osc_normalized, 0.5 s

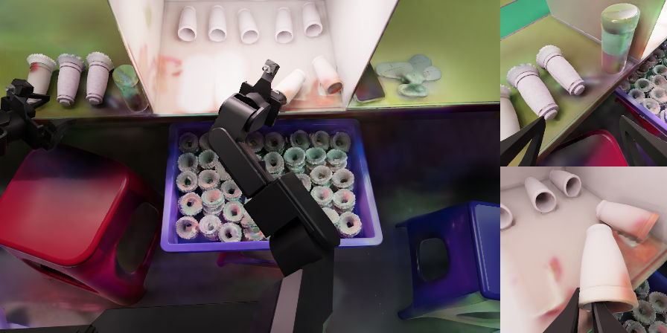R 619 -281 57, 68 -53 -51, -61 -79 1, 12. L 566 202 91, 69 -50 -52, -65 -74 -15, 79. Camera 107 -176 750, 42 -5 -91, -5 -100 3

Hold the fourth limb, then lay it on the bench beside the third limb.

[-0.366, 0.214, 0.079, 0.099, 0.130, 0.385, 1.00, -0.300, -0.329, -0.069, -0.023, -0.293, -0.488, -0.59]
